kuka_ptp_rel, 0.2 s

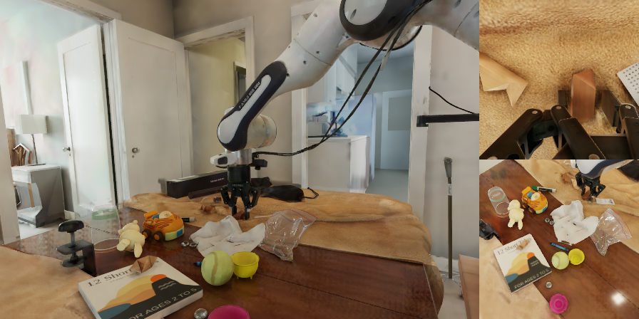R joints -5 46 -4 -89 4 134 -109, 693 -101 23, -1 0 -100, -99 -16 1, 43. Camera 200 554 297, 60 -80 -11, -80 -60 -3

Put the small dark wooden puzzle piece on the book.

PTP_REL {A1 0.00, A2 -0.06, A3 0.04, A4 -0.08, A5 -0.03, A6 0.04, A7 0.06}
GRIP(42.5)
